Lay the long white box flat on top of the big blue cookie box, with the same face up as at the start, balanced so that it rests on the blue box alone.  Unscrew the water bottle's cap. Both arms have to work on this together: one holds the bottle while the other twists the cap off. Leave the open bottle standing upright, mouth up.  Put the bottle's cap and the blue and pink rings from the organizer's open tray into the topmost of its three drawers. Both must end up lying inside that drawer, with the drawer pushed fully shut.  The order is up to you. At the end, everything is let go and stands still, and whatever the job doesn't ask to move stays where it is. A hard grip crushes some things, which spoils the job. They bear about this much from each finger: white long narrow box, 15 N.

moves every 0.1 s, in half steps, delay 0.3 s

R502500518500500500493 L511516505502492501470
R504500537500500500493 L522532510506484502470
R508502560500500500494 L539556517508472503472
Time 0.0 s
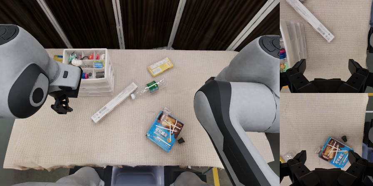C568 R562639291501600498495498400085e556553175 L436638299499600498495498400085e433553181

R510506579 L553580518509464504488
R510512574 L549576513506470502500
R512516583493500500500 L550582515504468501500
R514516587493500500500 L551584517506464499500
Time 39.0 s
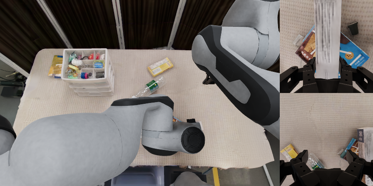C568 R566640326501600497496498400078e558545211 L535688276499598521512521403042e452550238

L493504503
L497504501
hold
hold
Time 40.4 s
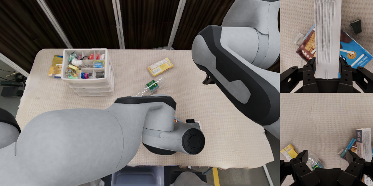C568 R566640326501600497496498400078e558545211 L533689277497597523512523403042e452551240

L504514501
L506514499
L506516499
L504510498
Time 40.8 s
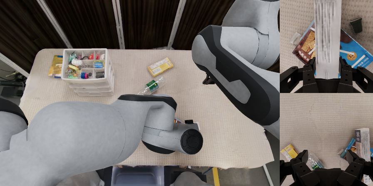C568 R566640326501600497496498400078e558545211 L533693276496597523512523403042e453552244

L504506498
L504504498499502497518
L504504498499502497518
L502502497498502499517
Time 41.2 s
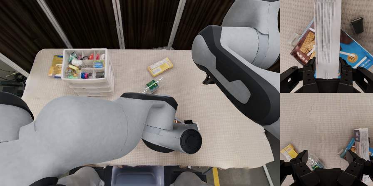C568 R566640326501600497496498400078e558545211 L533694276496597523512523403042e454553246

L503502495
L504500498
L504500498
L504498498
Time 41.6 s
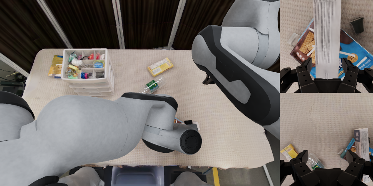C568 R566640326501600497496498400078e558545211 L533695276496597523511523403060e454553246

hold
hold
hold
hold
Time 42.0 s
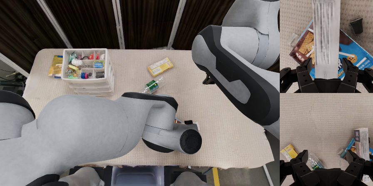C568 R566640326501600497496498400078e558545211 L534695276497597523511523403060e454554247

hold
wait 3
L499478494
L499458490
L491430492501502498500
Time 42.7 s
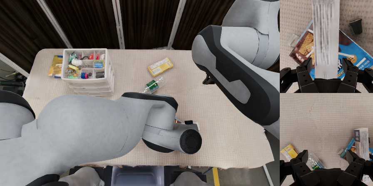C568 R566640326501600497496498400078e558545211 L534695276497597522511523403060e454553246

L476406500507506500500
L441410523513518502500
L404426542520528506500
L398452545523524508500
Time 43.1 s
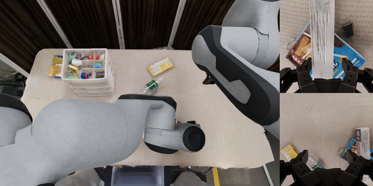C568 R566640326501600497496498400078e558545211 L537691273499599515510515402060e453552242

L388466548523524508500
L393472544520528506500
L401478540514530504500
L398478540511532505500
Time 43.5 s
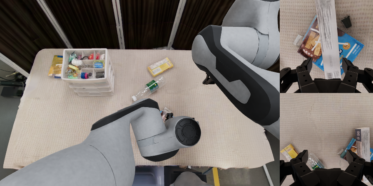C568 R566640326501600497496498400078e558545211 L530681276501599517497517401060e451547222

L398476540511534505500
L403474536511532505500
L403472536511532502500
L403470533511534502500
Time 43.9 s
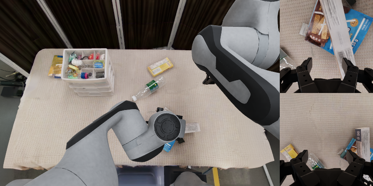C568 R566640326501600497496498400078e558545211 L517679283502598520480520404060e447546212

L408472530511532502500
L406472528509532504469
L404470527509534504469
L411472525508532503471
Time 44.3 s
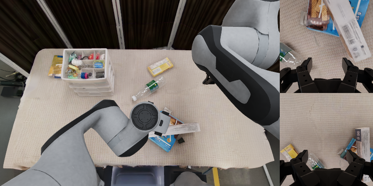C568 R566640326501600497496497400078e558545211 L505677290504598521462521410060e443546209

L410470526507534500487
L410472526507534500500
L418472522507532500500
L416474521508534503500
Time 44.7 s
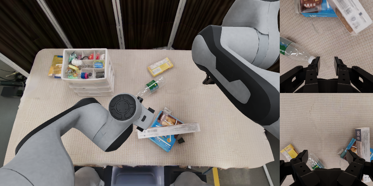C568 R566640326501600497496497400078e558545211 L492675296505598521445521419029e437545206

L416476521509536504500
L424480516508534506500
L420484519512534508500
L416488521515536510500
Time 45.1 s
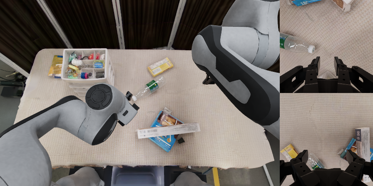C568 R566640326501600497496497400078e558545211 L480672303508597521431521431029e432545205

L428490514515530510500
L421494517517532511500
L416496521519536515500
L428496517517530514500
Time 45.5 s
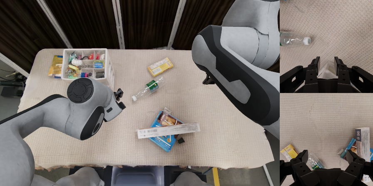C568 R566640326501600497496497400078e558545211 L469671308509597523419521445029e429546205

L423498518516530516500
L421500521517534518500
L437500515514528514500
L436504517512528515500
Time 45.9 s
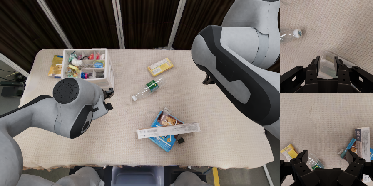C568 R566640326501600497496497400078e558545211 L458671312507596529410518461029e428546206

L440508518510528517500
L443510520510528517500
L459512514508520513500
L463512512507516512500
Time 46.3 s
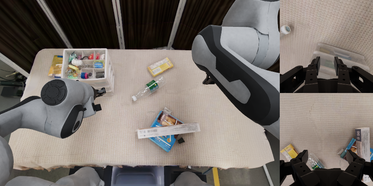C568 R566640326501600497496497400078e558545211 L448671316505594534404513477029e427546206

L469510510505514511500
L471508512505514511500
L471506512504512508500
L472506513504512508500
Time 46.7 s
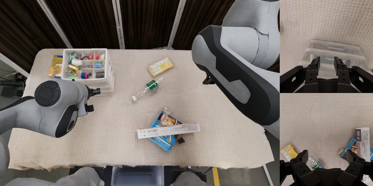C568 R566640326501600497496497400078e558545211 L442671318502593537401508488029e427545208

L475504512504510508500
L477504513504510508500
L476504515504510508500
L481504514504508505500
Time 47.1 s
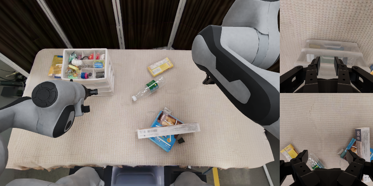C568 R566640326501600497496497400078e558545211 L438672319501592539400504494029e427545209

L486504510502504504500
L490502508
L496502507
L496500507
